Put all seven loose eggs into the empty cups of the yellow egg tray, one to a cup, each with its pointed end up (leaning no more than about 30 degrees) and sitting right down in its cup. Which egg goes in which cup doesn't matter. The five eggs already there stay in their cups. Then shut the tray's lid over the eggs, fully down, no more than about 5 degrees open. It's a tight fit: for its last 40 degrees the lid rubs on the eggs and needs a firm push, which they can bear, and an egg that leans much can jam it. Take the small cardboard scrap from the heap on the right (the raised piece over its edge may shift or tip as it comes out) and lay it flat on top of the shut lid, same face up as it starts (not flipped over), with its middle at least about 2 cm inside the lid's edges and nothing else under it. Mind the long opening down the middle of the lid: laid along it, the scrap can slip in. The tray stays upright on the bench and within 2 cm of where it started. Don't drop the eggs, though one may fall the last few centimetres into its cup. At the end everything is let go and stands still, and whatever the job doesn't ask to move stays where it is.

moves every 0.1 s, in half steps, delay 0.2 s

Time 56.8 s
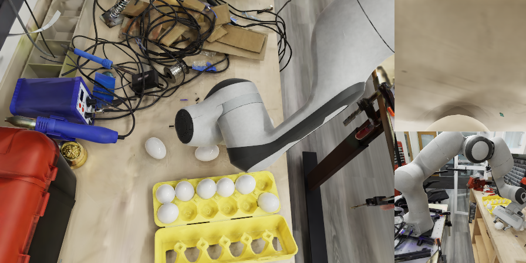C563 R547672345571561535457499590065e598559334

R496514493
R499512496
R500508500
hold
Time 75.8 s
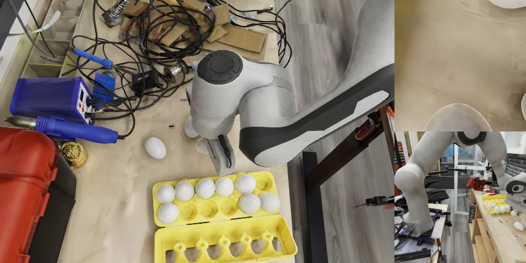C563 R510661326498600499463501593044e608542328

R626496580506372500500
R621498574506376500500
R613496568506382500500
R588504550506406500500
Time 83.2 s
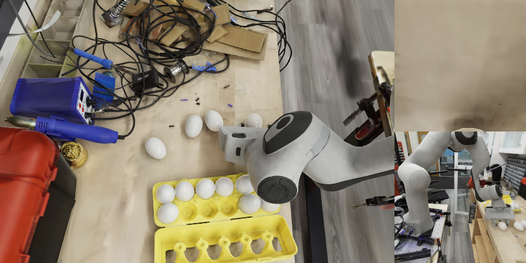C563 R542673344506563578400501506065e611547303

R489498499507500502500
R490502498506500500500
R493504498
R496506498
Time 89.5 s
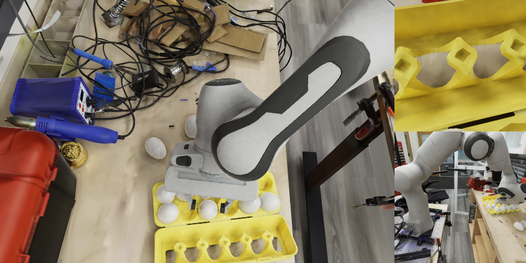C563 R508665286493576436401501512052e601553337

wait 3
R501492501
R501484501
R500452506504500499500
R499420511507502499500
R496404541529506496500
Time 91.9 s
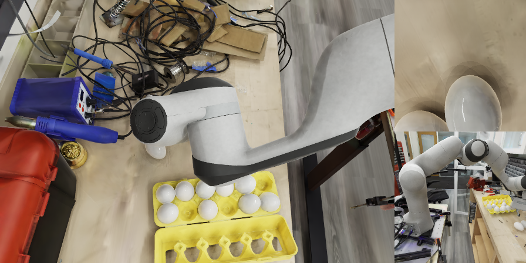C563 R501661340526585546409505542066e597566315

R498472518517504501500
R498478513513504502500
R500486506508502500500
R500494503
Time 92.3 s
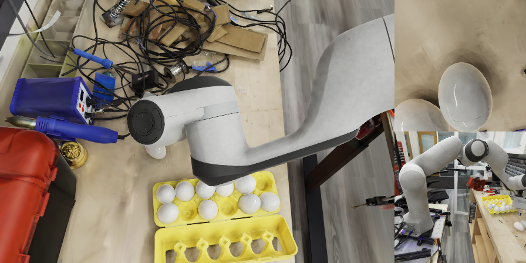C563 R500657341525583550410502543066e597566315

hold
hold
hold
hold
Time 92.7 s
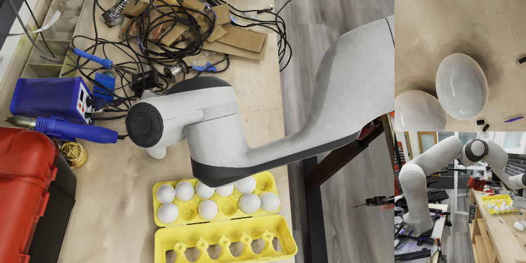C563 R500656342525581552410500543066e597566314

R500506503499492501500
R500508503499484501500
R499526501499482501500
R503542500497482500500
R506560497496486498500
R506570497496490498500
R503564497496492498500
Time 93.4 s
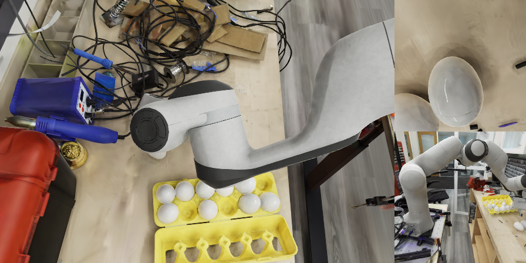C563 R499659342522581554408499539066e597567314

R501554499496494498500
R497540497496496501500
R494530497496496501500
R490524495494496503500
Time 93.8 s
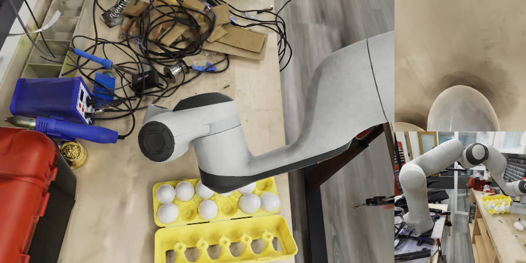C563 R501668343522580555407500537066e596570314

R490524495494498503500
R490522495494498503500
R490522495494498503500
R489520497494498503500
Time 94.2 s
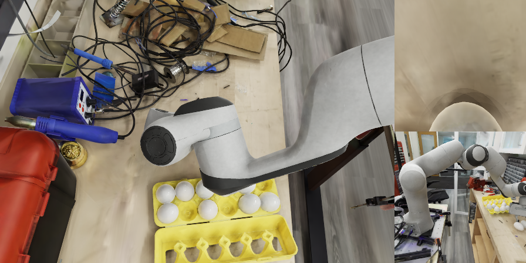C563 R501670343522580556407501536066e596572313

R490518498494498503500
R490514498494500503500
R490512498493500504500
R490510498493500504500
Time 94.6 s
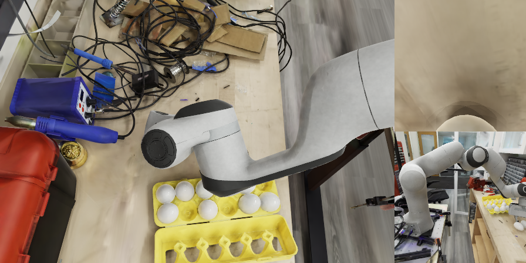C563 R501672342522580556406501535066e595573313

R490508498493500504500
R490508498493500504500
R493508498494500503500
R494504500
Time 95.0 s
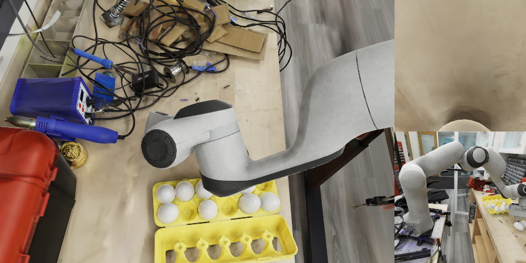C563 R501673342522580556406501535066e595574313

hold
hold
hold
hold
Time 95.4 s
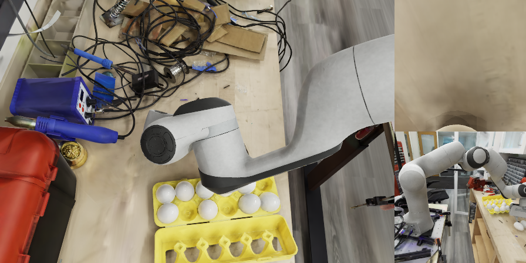C563 R500673343521582553407500536066e595574315

hold
hold
hold
R501500499501500501474
R501500499501500501474
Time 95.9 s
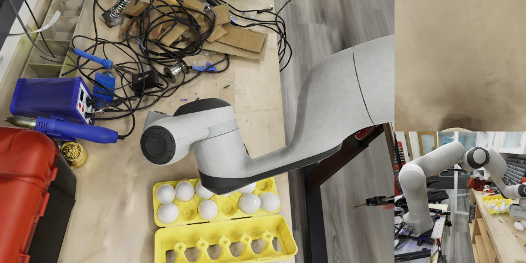C563 R500674342521582553407500536066e595574315

R501496499503500500487
R503492500
R503482500
R503474500
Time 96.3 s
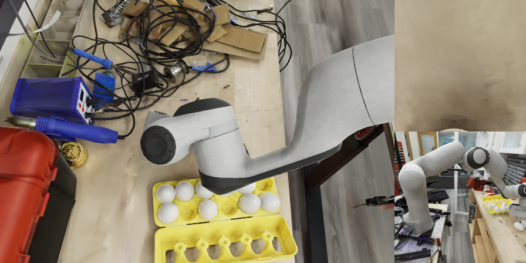C563 R499674342520582553406500535044e595574315

R503466500501500499506
R504456502
R508438500500500500500
R513422499499500499500
R529390490486502502500
R546364480474504504500
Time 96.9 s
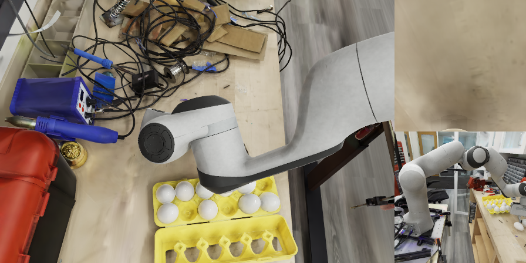C563 R498670342519583553406498535044e596572315

R568374462458508511500
R586396446441510515500
R601436436430512520500
R609468436425512522500
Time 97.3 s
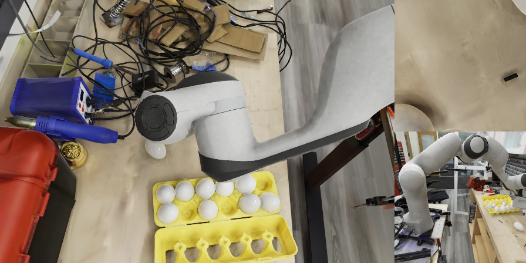C563 R498655339514588545407496537044e600559317

R612486439425512524500
R612492439428512527500
R608492440430512530500
R607486439432512532500
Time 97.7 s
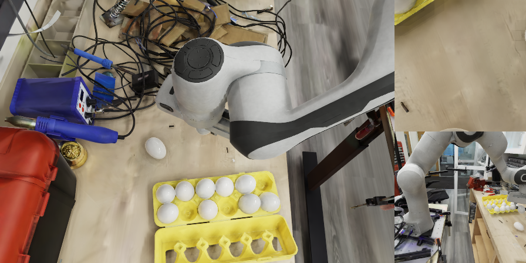C563 R507650330503599511410498543044e609541323

R605484440433512533500
R603480444436512534500
R600480450440512535500
R594482455446512533500
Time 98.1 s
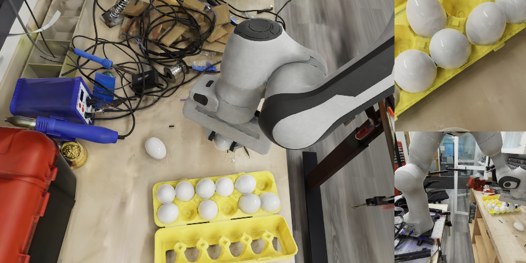C563 R517650319486596474413500549044e617532332

R577486471463510525500
R572488473465510524500
R555490480477508516500
R561490469469508522500
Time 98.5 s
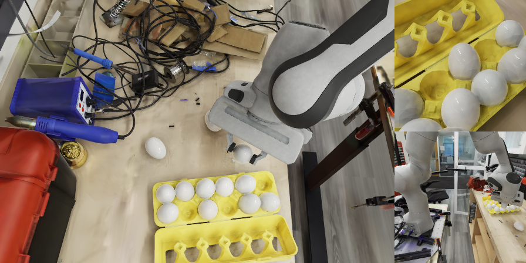C563 R527649312468580450416501554044e622528342

R566490462462508526500
R573490456456508532500
R565494468465506527500
R555494480473506521500
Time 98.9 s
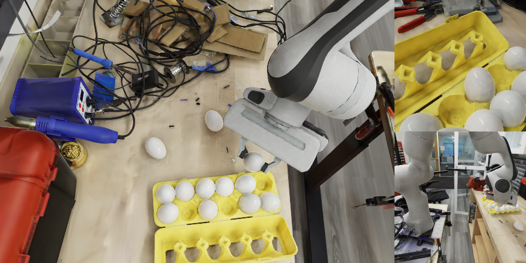C563 R532648306457565438418501558044e624527346

R540494491487506512500
R530492492493504507500
R524496494
R522498494
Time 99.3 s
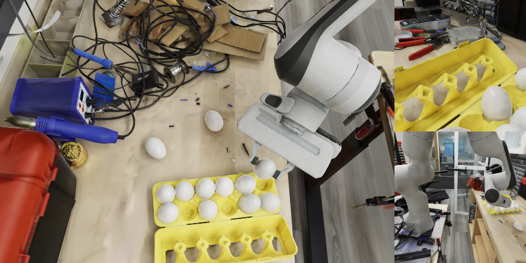C563 R537648303449551431419501559044e625527350

R521516497
R521534497
R521562497
R520586498
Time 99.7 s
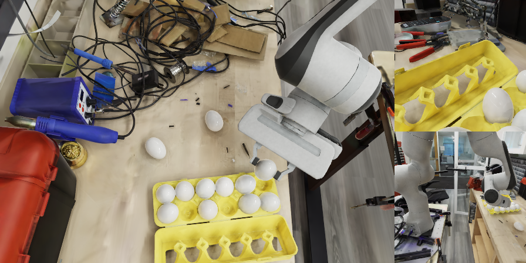C563 R538648303449550430419501559044e625527350

R517584498
R509572495
R502552493
R499536493
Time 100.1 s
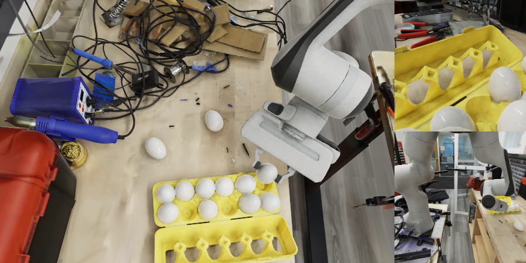C563 R540657304449550430419500559044e620532353

R499524493
R502520493
R503516494
R505516493
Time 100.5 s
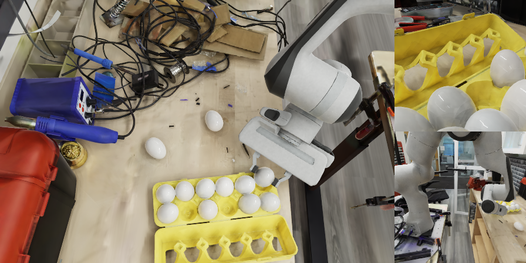C563 R540662304449550430419501559044e617536355

R505514493
R505512493
R503510494
R504508496
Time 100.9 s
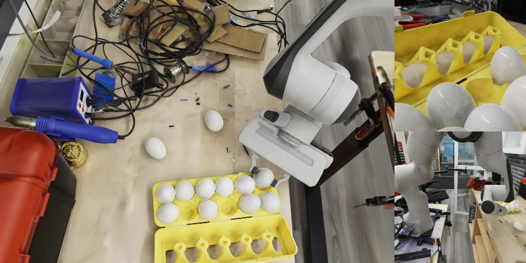C563 R540663303449550430419501559044e616537355

R504508496
R503504497
hold
hold
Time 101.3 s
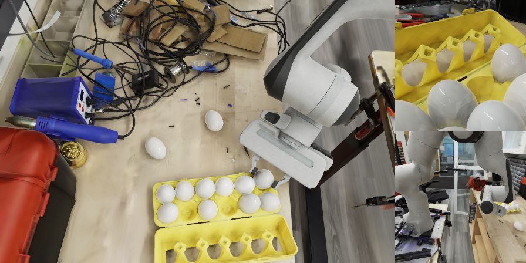C563 R540664303448550431420500560044e615537354

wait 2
R503498500
R504500499
R506500497
R507502496
R507502496
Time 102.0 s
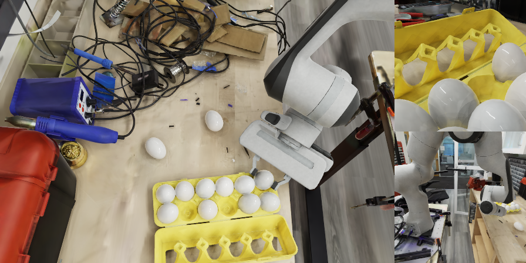C563 R540665303448550431420500560044e615537354

R507502496
R507502496
R507502496
R507502496
R507500499
R504500499
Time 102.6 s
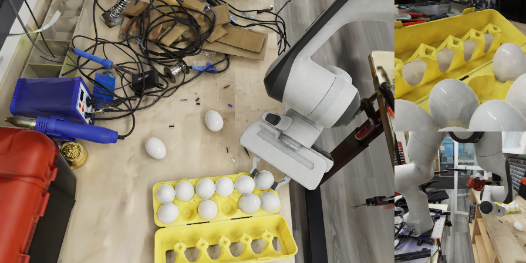C563 R540665302448550431420500560044e615537354

hold
hold
hold
hold
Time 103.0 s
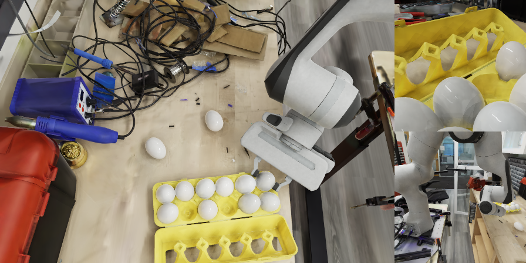C563 R541665302448550431420500560044e615537354

R501498501500500500514
R501498501500500500508
R501498501500500500505
hold
hold
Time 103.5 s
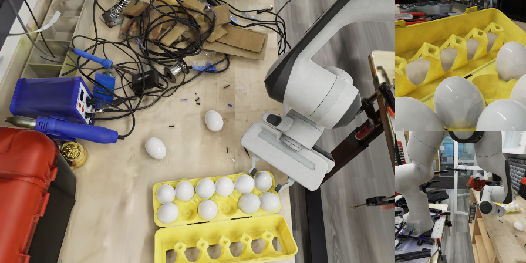C563 R541665302448550431420500560052e615537354

hold
hold
hold
R501490501
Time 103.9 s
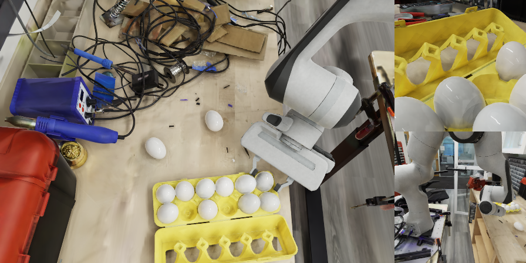C563 R541665302448550431420500560051e615537354

R499482501
R497446506500498500500
R495412510501496499500
R484386536503484497500
R477374558506470495500
R460398593507456493516
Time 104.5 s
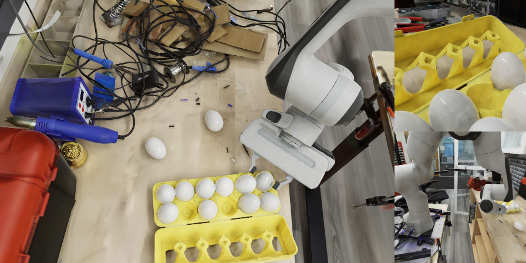C563 R539660303448549430420500560051e618534353

R469438582507466493516
R455472600507458493508
R440500613510448493500
R420510632512436492500
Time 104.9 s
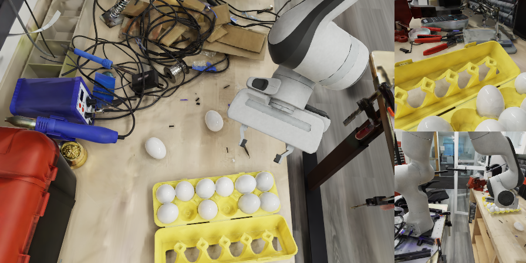C563 R535645313462552423410498543068e626527352

R400522649512434492500
R390536656512432495500
R387560653512432495500
R389576643513436496500
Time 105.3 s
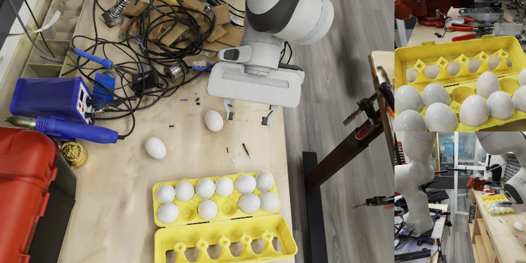C563 R528641332489558419401498511066e622533358

R408576604512454495500
R418580588512460495500
R427578580513462496500
R440562565514470498500
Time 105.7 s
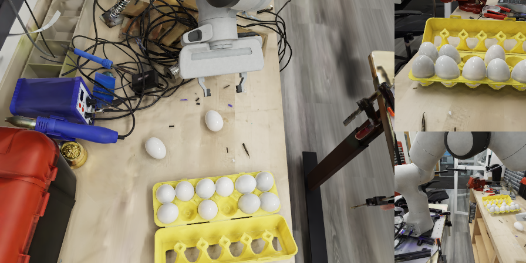C563 R517646352513560421402497481066e610553367

R449550554513478499500
R467538538513488499500
R479528527513492499500
R485520522513496499500
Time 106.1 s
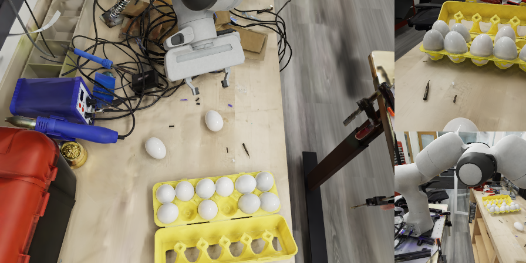C563 R510653358525560424405498468066e602571369

R491514519511498498500
R492514518511498498500
R495516518511498498500
R494514514509500498500
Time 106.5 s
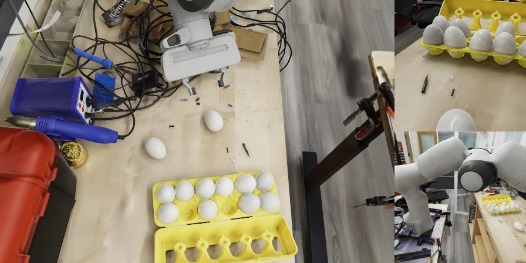C563 R509654359526561425406498466066e601575368

R492510510506500497500
R494506505
R496502501
hold
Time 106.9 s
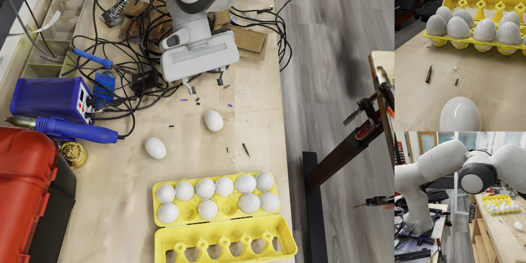C563 R509656361527564428406500465066e600577368

hold
R503496500
R503496500
R503496500
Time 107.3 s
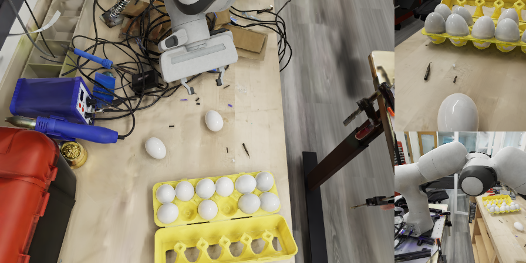C563 R508656361527564428406500465066e600579368

R503496500
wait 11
R506504492
R508506485
R516524458
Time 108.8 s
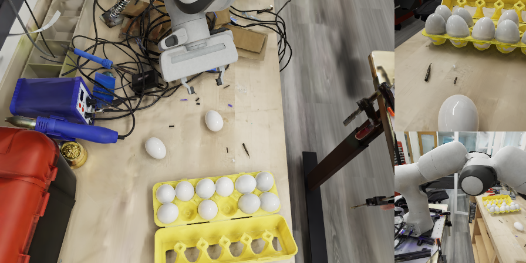C563 R508656361527564428406501465066e600578368

R523540433
R525556421
R527564416
R519556440
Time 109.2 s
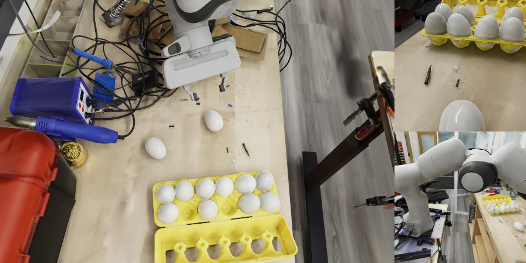C563 R510659357528564428406502465066e600575367

R509544465
R499530484498500507500
R492524497498500507500
R489522499498502507500
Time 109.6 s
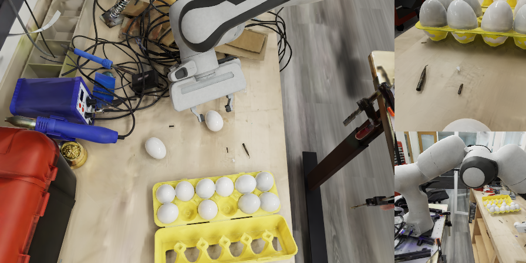C563 R515668348530564429407504464066e600572365

R487526501498502507500
R487530501498502507500
R486532499498502507500
R486532499498502507500
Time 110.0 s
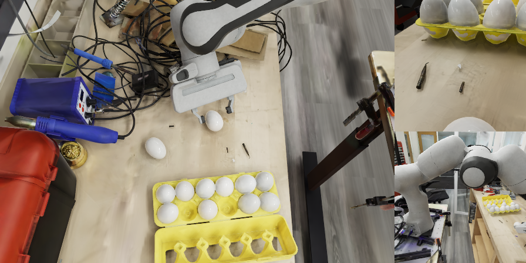C563 R515669348530564429407503464066e600572365

R486528499498502507500
R486524499498500507500
R486520499497500506500
R484518501498500507500
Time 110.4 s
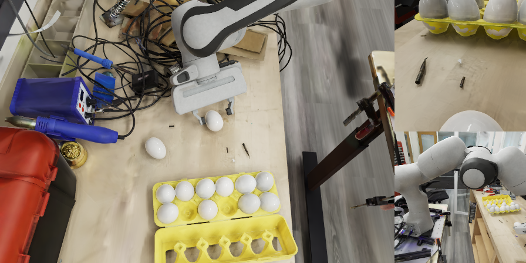C563 R515671348530564429407503464066e600573365

R484518501498502507500
R484518501498502507500
R486516499
R487512498
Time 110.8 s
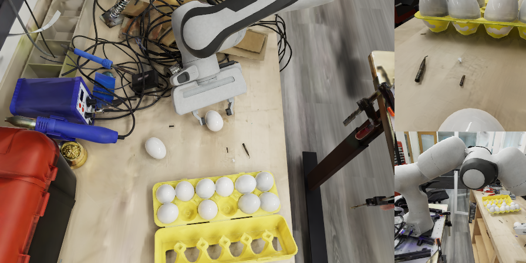C563 R515671348529564429407502464066e600574365

R487506498
R489500497499502501474
R492496497497502500474
R494496497499500499487
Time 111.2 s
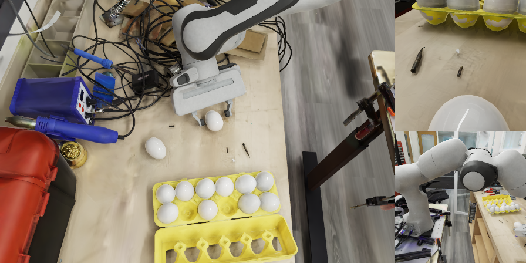C563 R514674348528565429407500464059e599575366

R499496499
R501496499
R504496499
R506490500499500499507
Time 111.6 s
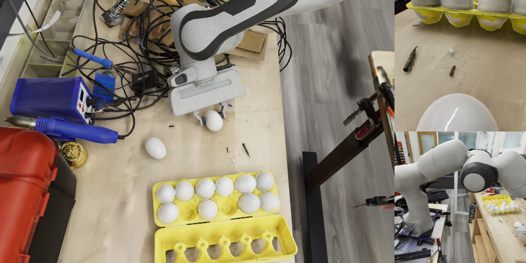C563 R513674348527565429407500464043e599576365

R504484502
R502448496503500500500
R500412492507498502500
R495370462528490510500
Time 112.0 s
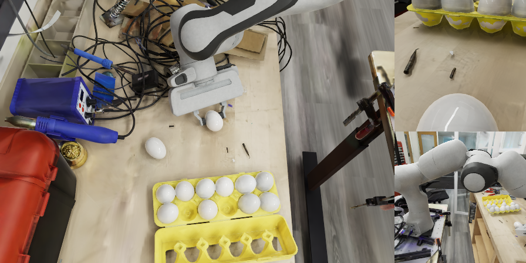C563 R513673347527564428407500464044e599576365

R492340434547484517500
R490352388576474531500
R492376359600466542500
R496424340612460555500
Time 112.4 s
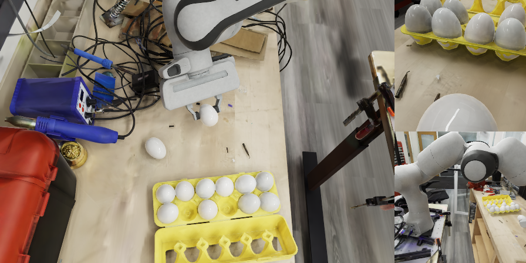C563 R507658343525572436408497461044e600566359

R498460337614458564500
R497488344611458572500
R491502352602458577500
R487504366589458578500
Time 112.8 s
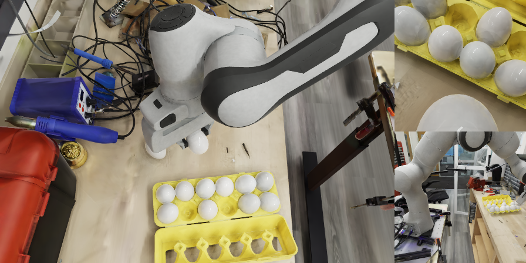C563 R500645317507599487418498443044e605546336

R482502376578460578500
R488498409558468561500
R488500436540474547500
R493508471521482527500
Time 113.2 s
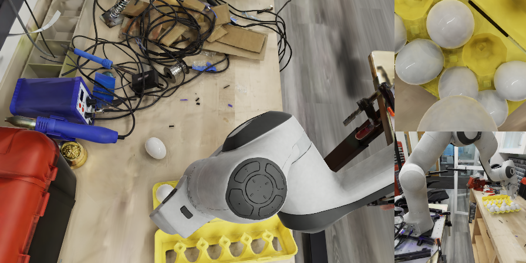C563 R496644293466589532431500427044e610543312

R494512500511488515500
R495530512504492507500
R495546515501494504500
R498570510501496504500
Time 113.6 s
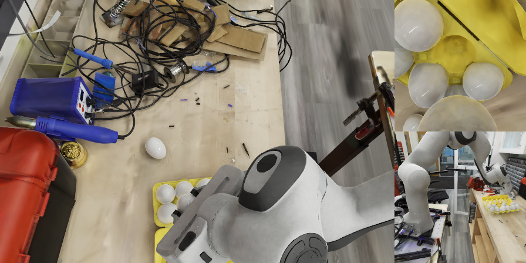C563 R495644286452578540437501422044e613545301

R501590504
R501584501
R500570500500494503500
R499550501500494503500
